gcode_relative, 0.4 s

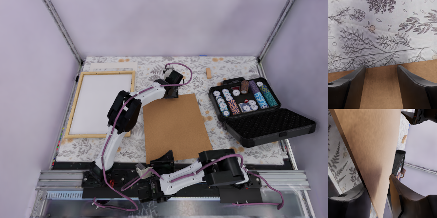R 94 6 81, 91 9 -40, 40 1 92, 27. L 465 5 21, 62 -1 -78, 1 -100 1, 49. Camera -176 8 954, 50 2 -86, 1 -100 -2

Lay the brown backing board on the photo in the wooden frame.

T1 G91 G1 X0.8 Y-0.6 Z-0.3 A0.0 B0.0 C0.0 S26.0
T2 G91 G1 X4.7 Y-2.3 Z8.8 A-0.4 B-0.3 C0.0 S50.1
